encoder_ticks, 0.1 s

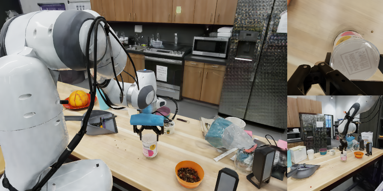R joints 44 3 -43 -139 0 142 -16, 484 1 103, -1 -5 -100, -29 96 -4, 77. Camera -152 -312 679, 80 42 -43, 45 -89 -3
2553,2083,1555,462,2049,3668,1862,77

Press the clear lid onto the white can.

2528,1995,1534,382,1993,3690,1852,37
